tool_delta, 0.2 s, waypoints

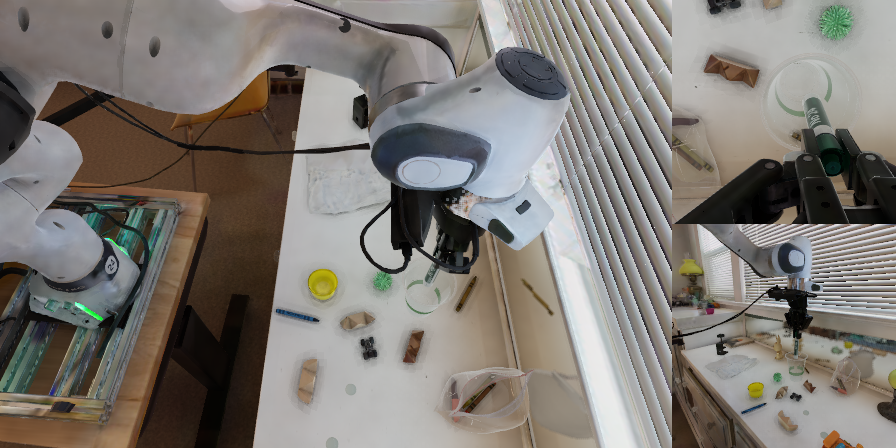R 164 565 312, -2 100 2, 6 -2 100, 18. Camera 764, 0 83 55, 100 0 0

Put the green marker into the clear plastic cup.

R499498544501498500482
